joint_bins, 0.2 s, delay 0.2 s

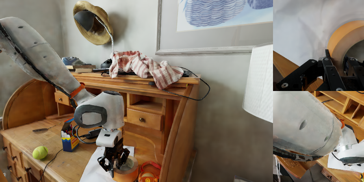R joints -12 42 -16 -104 16 144 71, 571 -296 29, -1 -1 -100, 94 -33 0, 23. Camera 246 -671 478, 77 61 -20, 63 -78 0

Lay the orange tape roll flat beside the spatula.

134 112 125 108 126 132 130 0
